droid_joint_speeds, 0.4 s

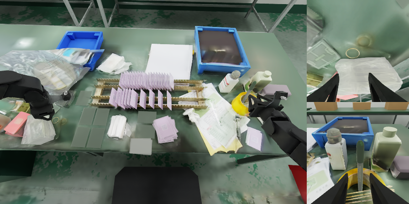R joints 3 46 23 -79 -50 -7 -12, 540 -430 99, 96 0 -27, 0 -100 0, 36. L joints 60 -58 -101 66 52 -36 -54, 468 489 70, -14 26 -96, -86 -51 -1, 47. Torso joints 20. Base. Camera 217 24 618, 50 0 -87, 0 -100 0

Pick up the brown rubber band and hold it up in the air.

[0.11, 0.04, -0.08, -0.12, -0.02, -0.03, 0.01, 0.64, 0.00, 0.00, 0.00, 0.00, 0.00, 0.00, 0.00, 0.52, 0.000, 0.000, 0.000, 0.000]
